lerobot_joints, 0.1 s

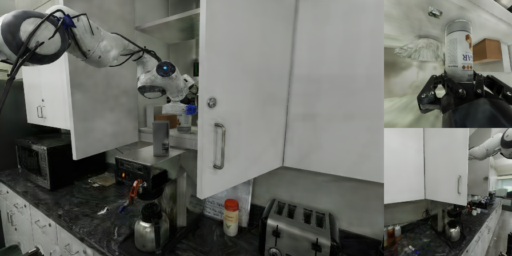R joints -4 26 11 -85 68 160 -82, 856 94 652, 78 43 -44, -48 88 1, 70. Camera 111 -585 688, 76 64 -14, 64 -76 1
{"j1.pos": -3.9, "j2.pos": 26.2, "j3.pos": 11.1, "j4.pos": -85.5, "j5.pos": 67.6, "j6.pos": 160.1, "j7.pos": -81.9, "grip.pos": 80}

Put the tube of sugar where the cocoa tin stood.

{"j1.pos": -4.2, "j2.pos": 27.9, "j3.pos": 12.0, "j4.pos": -83.5, "j5.pos": 69.5, "j6.pos": 161.4, "j7.pos": -84.2, "grip.pos": 34}
